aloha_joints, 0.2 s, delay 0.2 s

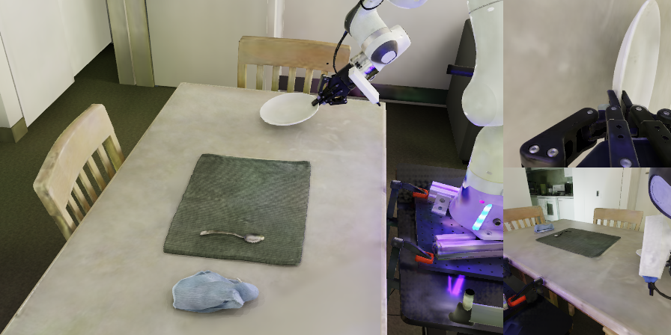R joints -54 36 -3 -113 79 132 -49, 454 -449 65, 71 20 -67, 65 18 74, 7. Camera 349 1113 892, 16 -80 -57, -98 -21 1
[-0.936, 0.633, -0.055, -1.972, 1.382, 2.303, -0.852, 0.07]

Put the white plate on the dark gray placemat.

[-0.936, 0.586, -0.058, -1.990, 1.362, 2.291, -0.820, 0.00]
